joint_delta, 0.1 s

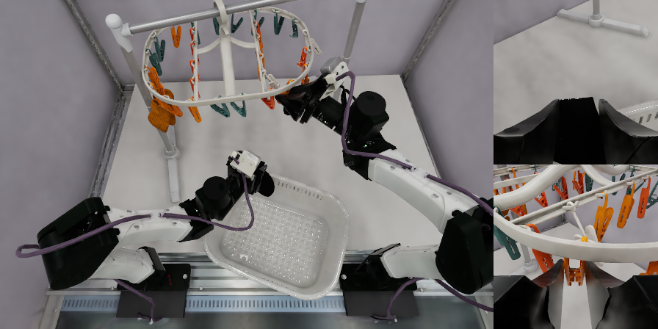R joints 24 77 52 37 -28 5, 369 -56 345, 60 78 18, 79 -61 -1, 18. L joints -57 79 26 49 -22 5, 274 15 181, 83 -56 -6, -56 -82 -10, 40. Camera -113 10 856, 49 4 -87, 0 -100 -4

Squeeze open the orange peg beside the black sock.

R497500500500499501482 L509533512659498520480
